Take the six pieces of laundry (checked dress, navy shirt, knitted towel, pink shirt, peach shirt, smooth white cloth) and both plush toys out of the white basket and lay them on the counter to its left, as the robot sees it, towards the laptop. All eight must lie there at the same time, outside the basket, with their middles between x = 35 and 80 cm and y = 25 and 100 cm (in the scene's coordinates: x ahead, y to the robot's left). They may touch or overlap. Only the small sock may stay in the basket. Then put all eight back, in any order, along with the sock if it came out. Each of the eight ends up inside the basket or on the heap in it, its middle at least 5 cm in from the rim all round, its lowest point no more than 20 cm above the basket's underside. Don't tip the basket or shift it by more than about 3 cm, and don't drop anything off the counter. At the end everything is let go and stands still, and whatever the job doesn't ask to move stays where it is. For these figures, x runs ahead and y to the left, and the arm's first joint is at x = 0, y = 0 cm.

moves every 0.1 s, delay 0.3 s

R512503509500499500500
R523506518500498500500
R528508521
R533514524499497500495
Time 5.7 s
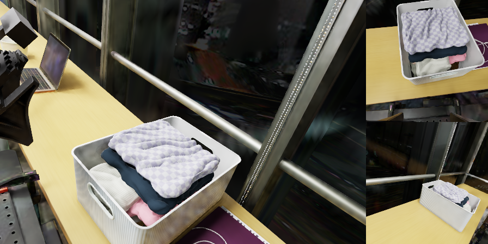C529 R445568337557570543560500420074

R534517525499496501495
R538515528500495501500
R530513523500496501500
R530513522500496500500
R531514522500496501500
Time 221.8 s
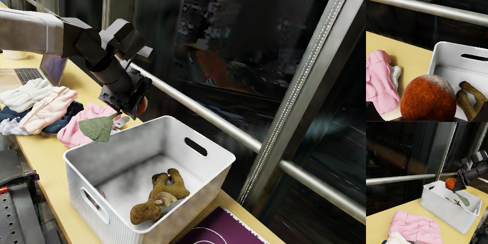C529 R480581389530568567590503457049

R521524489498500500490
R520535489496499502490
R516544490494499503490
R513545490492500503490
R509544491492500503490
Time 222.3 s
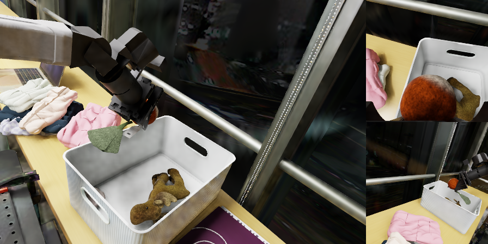C529 R488586382532570564589502454049

R506529493494500501490
R505531493493501501490
R504535492491501502490
R503545492489501503490
R503539492491501503490
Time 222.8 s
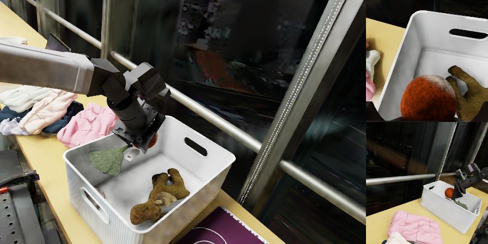C529 R490601380527576559589503455049

R501540491492501503490
R500534493494500501490
R501533495495500500490
R501535496495500500490
R501537497496500500490
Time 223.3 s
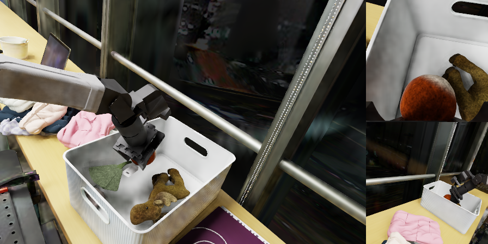C529 R490615379524582552589503454049

R501535497
R502530497
R504524499
R505521499
R504520499
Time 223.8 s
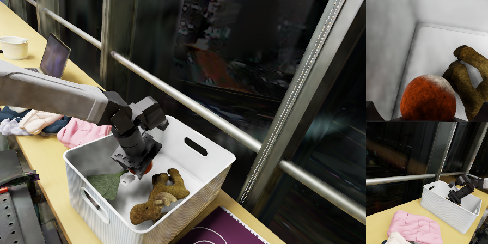C529 R489623378522584549589504454049

R503521498
R502523498
R502522497
R502519497
R502516497
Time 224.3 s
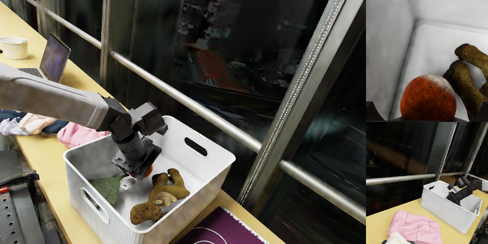C529 R490626378523584550589503454048

R502514497
R502513497
R501513497
R501512497
R500509497
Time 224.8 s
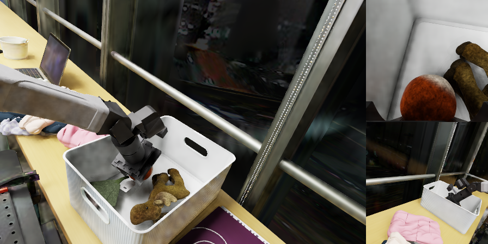C529 R490628378523584550589503454048

R500507497
R499505498
R499503498
R499502498
R499501498
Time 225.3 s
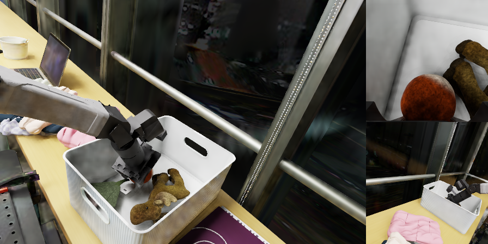C529 R491630378524584549589502454047

R499501498
R499501498
R499501498
R499501498
R498501499
R498501499
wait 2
R499500499500500500528
R499499500500500500528
R499499500500500500527
R501495502502501500506
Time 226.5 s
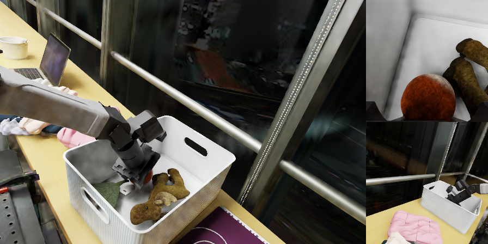C529 R491631378524584549589501454047

R502494503
R501495503
R501495503
R498484497
R495474491
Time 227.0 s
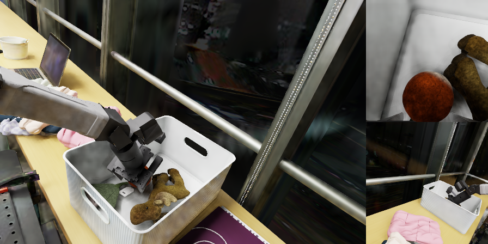C529 R490633377523585548589501454074

R489454493501502499500
R487428498503503497500
R495426503505503495500
R492417506505505495500
R483419507503507497500
R473419507501508500500
R479432507501506500500
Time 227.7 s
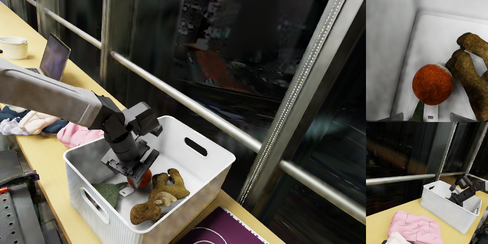C529 R487620375525584548588501453074

R480423507503507498500
R472422507503506498500
R458419509503504499500
R465432508503502498500
R462444510504500499500
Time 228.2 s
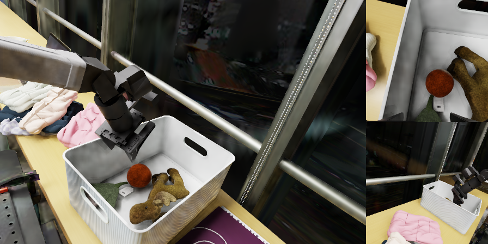C529 R479603378527585545585501448074

R459456511504498500500
R455463509503498500500
R464470504
R462473504502498500500
R462475505502497500500
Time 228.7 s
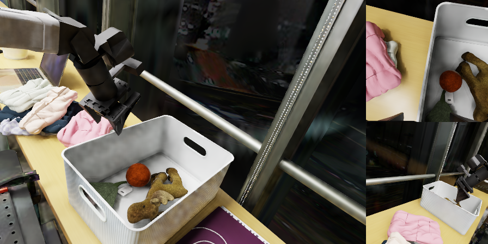C529 R466589384527584547587500451073

R457476506502496500500
R468476504502498499500
R465474506503497499500
R463474506503497498500
R457475507503497499500
